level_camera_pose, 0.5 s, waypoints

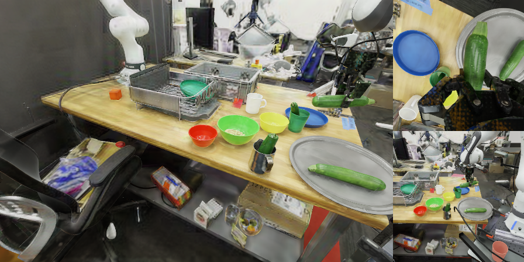R 501 262 599, 2 100 -2, -12 -2 -99, 42. Camera 444, 1 55 84, 100 -2 0
R625566400502600498488498401042

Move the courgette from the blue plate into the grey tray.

R622582384500600500506500400001
